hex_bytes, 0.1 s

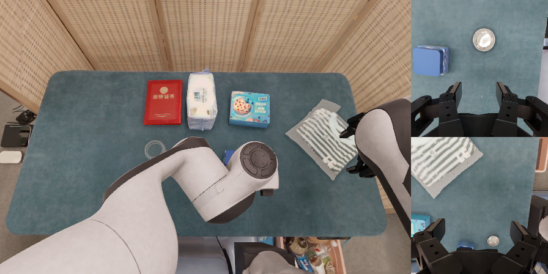R 379 545 169, -2 100 -1, -3 -1 -100, 85. L 95 701 112, -1 100 3, -3 3 -100, 46. Camera 856, 2 93 36, 100 -2 0

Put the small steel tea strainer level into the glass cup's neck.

80080080080080080000086780D85F80580D7FF755
